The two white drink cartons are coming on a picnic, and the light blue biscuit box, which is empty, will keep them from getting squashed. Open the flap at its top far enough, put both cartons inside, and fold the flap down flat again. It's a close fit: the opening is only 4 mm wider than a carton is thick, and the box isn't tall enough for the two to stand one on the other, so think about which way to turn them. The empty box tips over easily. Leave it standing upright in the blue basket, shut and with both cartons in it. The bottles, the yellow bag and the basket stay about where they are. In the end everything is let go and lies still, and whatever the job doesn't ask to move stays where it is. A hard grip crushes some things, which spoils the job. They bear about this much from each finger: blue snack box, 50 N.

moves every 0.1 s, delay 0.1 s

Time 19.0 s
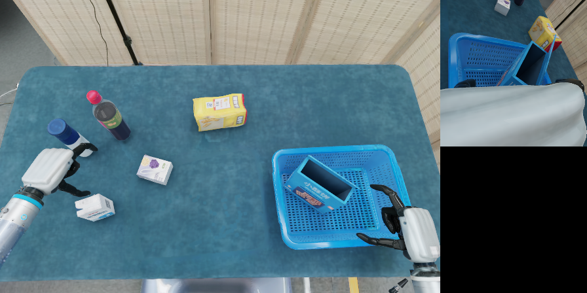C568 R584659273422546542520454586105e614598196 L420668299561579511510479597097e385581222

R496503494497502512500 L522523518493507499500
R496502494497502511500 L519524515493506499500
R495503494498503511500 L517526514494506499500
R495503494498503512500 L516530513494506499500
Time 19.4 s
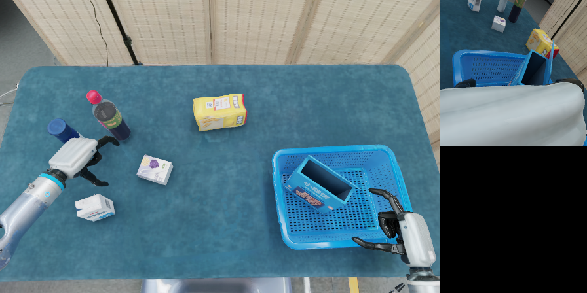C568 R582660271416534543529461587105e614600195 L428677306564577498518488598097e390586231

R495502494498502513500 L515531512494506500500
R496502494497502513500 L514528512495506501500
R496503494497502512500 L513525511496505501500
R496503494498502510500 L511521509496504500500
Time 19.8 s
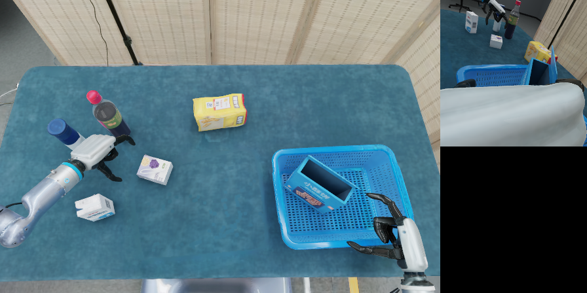C568 R580660269413519545538470588105e614602193 L433688312565575487524496597097e396594238

R497503496499501506500 L506513505497503500500
R496502495498502510500 L505510504499503501500
R494502493497503514500 L506510504499503500500
R496503494498502510500 L505507502
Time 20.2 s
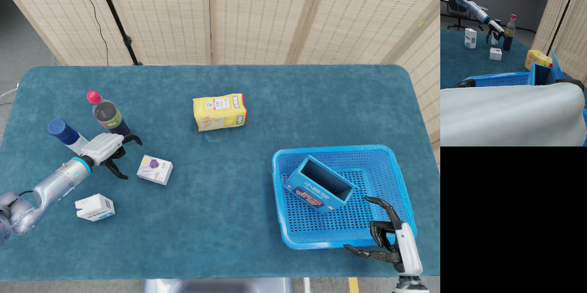C568 R579661267412507546544479587105e613604192 L436694314565574482527499596097e401599241

R496503495498502509500 L502503501
R496502495498502511500
R495503494497502512500
R496503494497502511500
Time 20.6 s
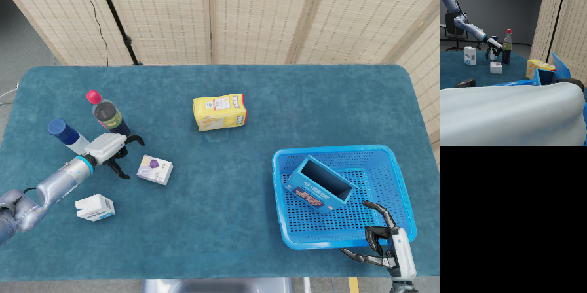C568 R577661265413495549549489586105e613606191 L436695315564574481528500596097e402601242

R495503494498502511500
R497503496498501507500
R498502497499501505500
R499501498499501504500
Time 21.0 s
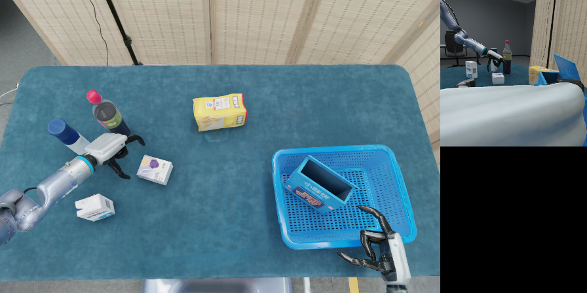C568 R575662263415485551551498586105e612608190 L437695315564574481529500596097e402601242

R499501498
hold
hold
hold
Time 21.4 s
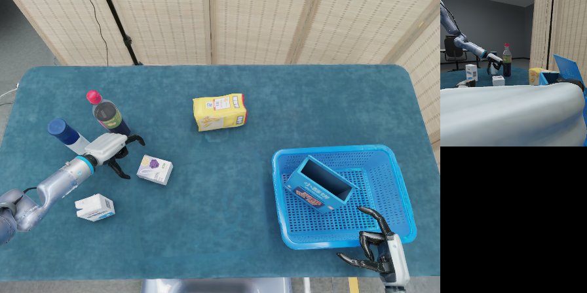C568 R575662262416483551552499585105e612609190 L437695315564574481529500596097e403602242

hold
R497501506 L503504499
R494501512 L507508498
R491499519 L510512496
R490499523 L511514496
R494495524 L510514495
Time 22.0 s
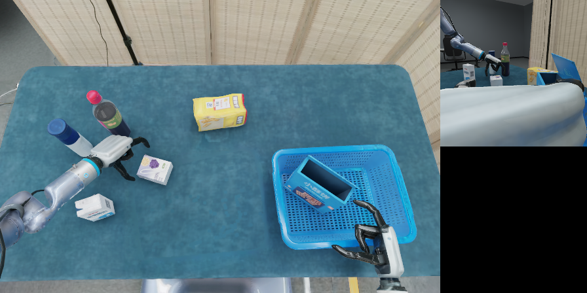C568 R572663268416484551552500585105e612609192 L440698314564575481530499595097e404604242

R498491523 L509513496
R507489522 L505509497
R512490521 L503506498499498500500
R515495522 L500503499499498500460
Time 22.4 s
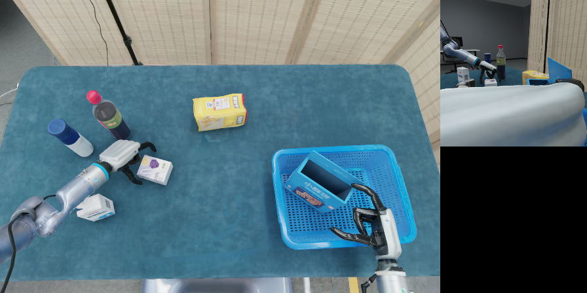C568 R573659277416483551552500585105e612607198 L444703313564575481529499596097e405608242

R515501522 L500502499499499500460
R514507519 L499501499500500500460
R513511516 L499500500500500500460
R514510506 L499500500500499500460
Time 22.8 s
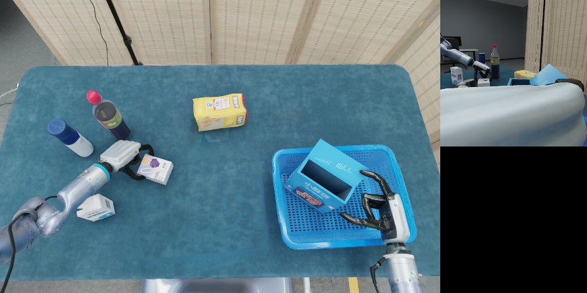C568 R579661284416483551552500585105e612605202 L444703312564575481529500596060e405608242

R516507498 L499500500500499500460
R516505491499500498500
R515505486498501497500
R510509489496503493485 L501487499501502501490
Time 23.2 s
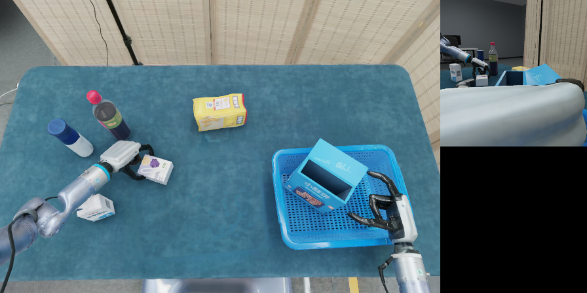C568 R586664283416484552553500585105e612606201 L444703312564574481528500596060e404607242

R505515493494504490485 L503474498501504502490
R499515497494504492495 L507464500503505502490
R497514500494504493500 L511462501504507503490
R495512501495503495500 L511465499503506502490
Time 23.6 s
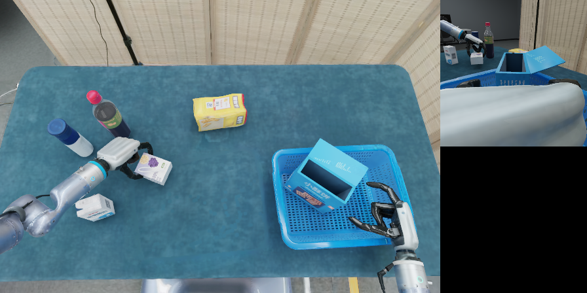C568 R587669281418500557557499582091e613605200 L445694311560577479534499594060e401598242

R496506502498501498500 L507478501502503501490
R498503502499501499500 L506483500501503501490
R499503501499501498500 L507483498501504502490
R498503501 L508481500502504502490
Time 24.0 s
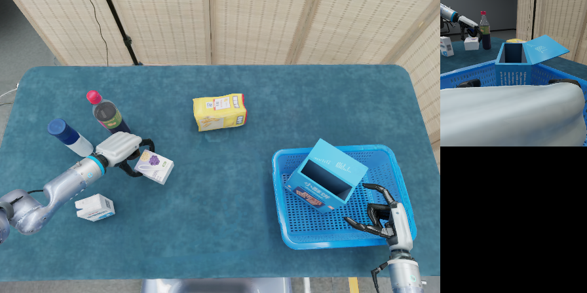C568 R586672281419507559559500581091e612605200 L448685310556579477540499592060e400590242

R498502502499500499500 L507485500502503501490
R498501502 L506487500502503501490
R499500501 L505489500
L505490501501502501490
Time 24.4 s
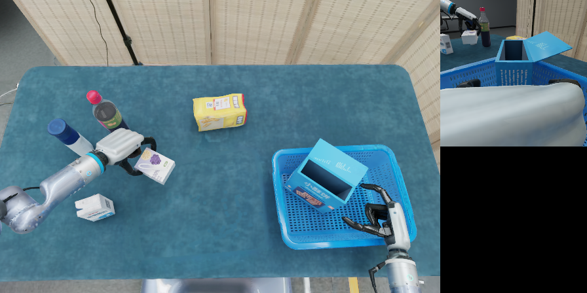C568 R586673281419508559559500581091e612606201 L450680309553581476544498590060e400585242

L504491501
L505491501502502501490
L505492500502502501490
L505493501
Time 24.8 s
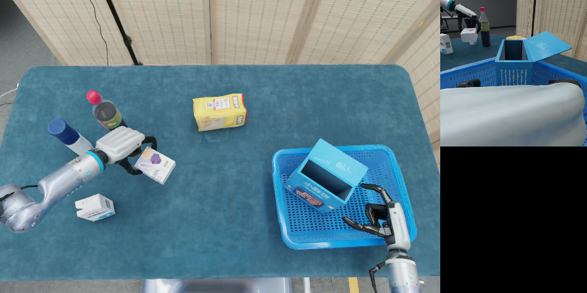C568 R586673281419509559559500581091e612606201 L450677309551582476546498589060e400582242

L503496502
L502497501
L502497501
L502498502
L502498502
L502498501
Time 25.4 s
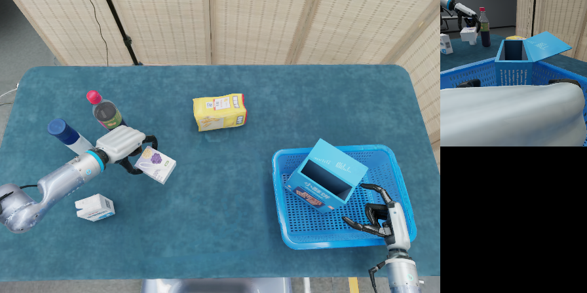C568 R586673281419508559559500581091e612606201 L451676309551583476546497589060e400581242

hold
hold
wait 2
R496500503500501500492
R492500506500500500492
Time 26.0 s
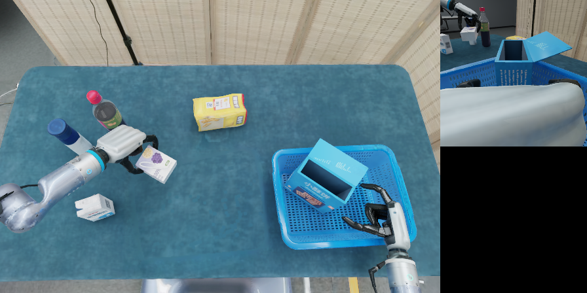C568 R585673281420509559559500581089e612606201 L451676309551583476546497589060e400581242

R487500509
R486501511
R486501511
R488501509
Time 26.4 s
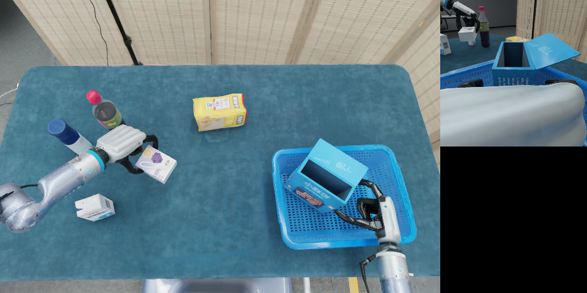C568 R580673285419509558559499581084e611608203 L451676309551583476546497589060e400581242

R491501506
R494500504
R498500502500500500460
R500500500500500500460
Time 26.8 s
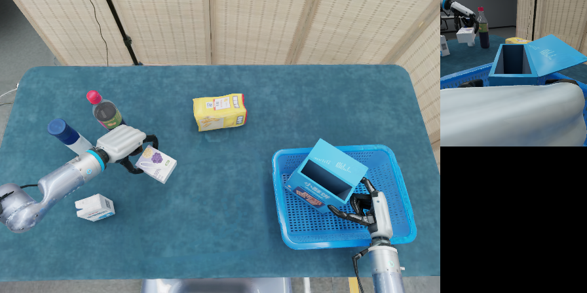C568 R577674287419508558559500581071e610609205 L451676309551583476546497589060e400581242

R501500500500500500460
R500500500500500500460
R500500500500500500460
R500500500500500500460
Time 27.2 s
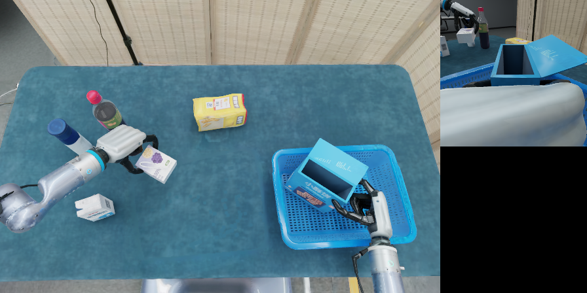C568 R577674287419508558559500581052e611609205 L451676309551583476546497589060e400581242

R501488499
R502475498500499500490
R504465498500498500490
R504463498
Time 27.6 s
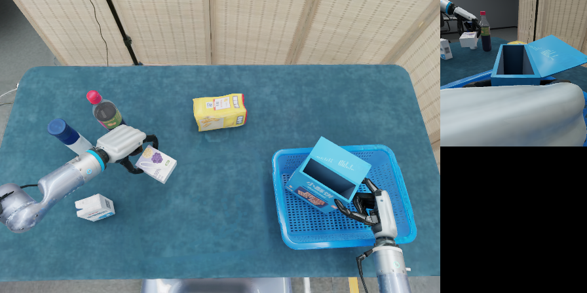C568 R577667287418508557557500582052e612603205 L451676309551583476546497589060e400581242

R503467499500498500490
R500468499499496501490
R497465499497495501490
R496466500498494501490
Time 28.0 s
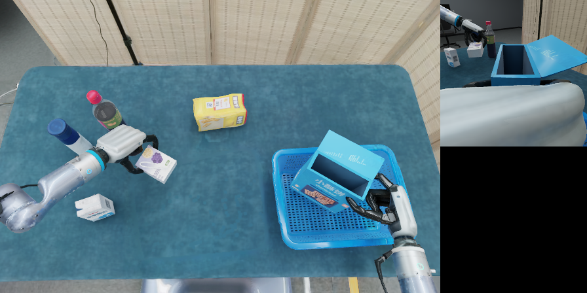C568 R577654286416509554554503584051e614587204 L451676309551583476546497589060e400581242

R491469500495491502490
R483470499492488502490
R476477500491486502490
R474487500489486502490
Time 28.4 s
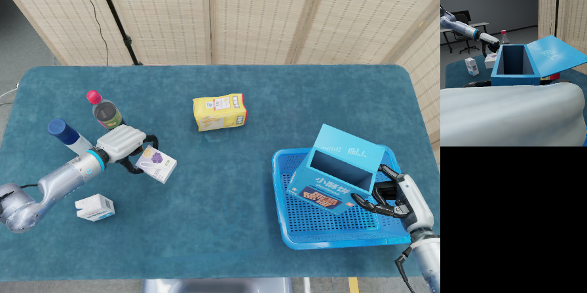C568 R572642285409509541542513590051e610567205 L451676309551583476546497589060e400581242

R472495500488485501490
R472498501489485501490
R471500501489486501490 L505490498501503501490
R471500500489486500490 L510480496502506502490
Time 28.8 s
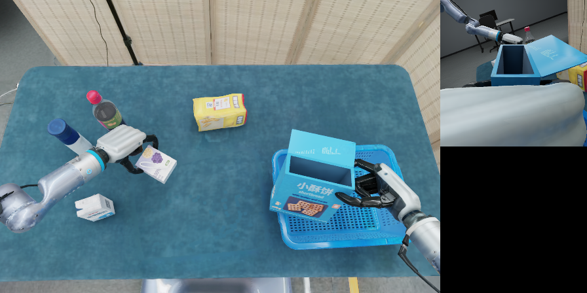C568 R561640285403509521523531592051e605556207 L452675309551583476547497588060e400580242

R473500500490486500490 L514472495503508504490
R476501500491486499490 L514470494504508505490
R482502499494489499490 L512475496503507504490
R482504498494489498490 L512475496503506503490
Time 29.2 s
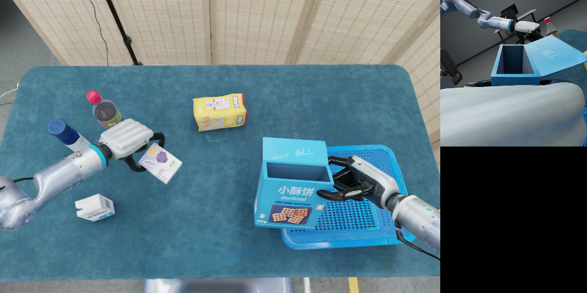C568 R551640285400508503507546589051e601554213 L457664307544586475556496583060e402571240

R479504499492489500490 L513472494504508505490
R478503499495488499490 L513472495503507504490
R479506498494488498490 L513472496503508504490
R479508498493488498490 L513471494503508505490
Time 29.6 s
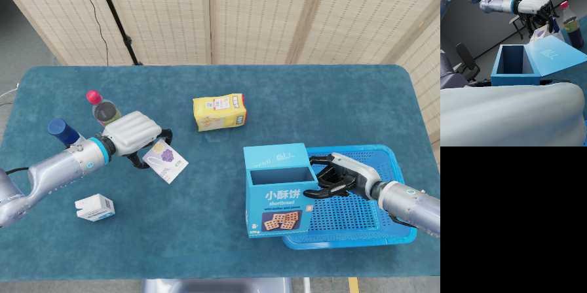C568 R543641285401508489496555584051e595553222 L463653305537589474564495576060e404561238

R479507497494488498490 L512473495504508505490
R478508497493489498490 L512473495504508505490
R478510498493489498490 L512472495504508505490
R479509497494489498490 L512473496504507504490
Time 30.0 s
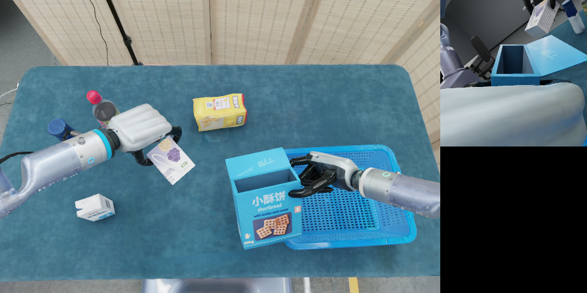C568 R536645285404509474486563576051e588554232 L469641303529592475573496569060e408552235

R477510496493488498490 L514475495505508505490
R474512497491486497490 L518474494505509506490
R481508497494490498490 L512482497503506504490
R480509496494489498490 L513495498502503503490
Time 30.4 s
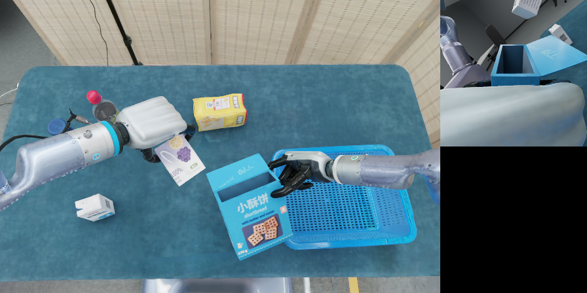C568 R527649284410509458476571566051e578558242 L476630300522595477580496560060e413545232

R476512498491487497490 L517503498502502503490
R474511496492486498490 L525509495
R481509494493490498490 L522515496
R488507496495493498490 L516517496497498499490
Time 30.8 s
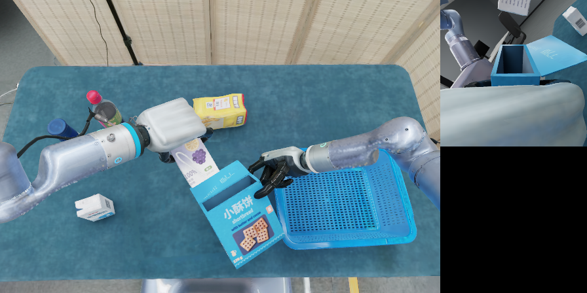C568 R518653284418507443470579554051e568566250 L484631299517596480583497556060e415545233

R493503498497496500490 L507510497497498499490
R496502498498498500490 L506508498
R497502499 L507509500
R496501499499498500490 L508509497
